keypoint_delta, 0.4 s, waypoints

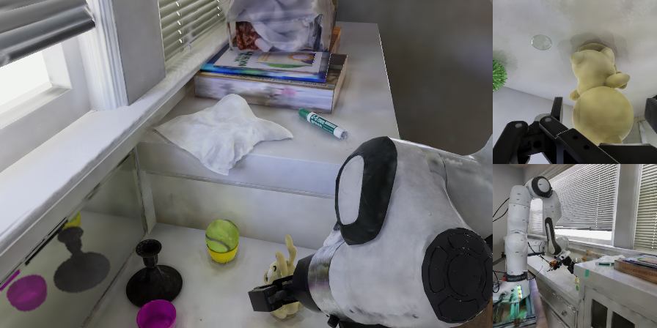R 56 479 426, -31 72 62, -89 -1 -45, 82. Camera 546, 0 52 85, 100 0 0

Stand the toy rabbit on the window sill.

R500500505459496482543497525
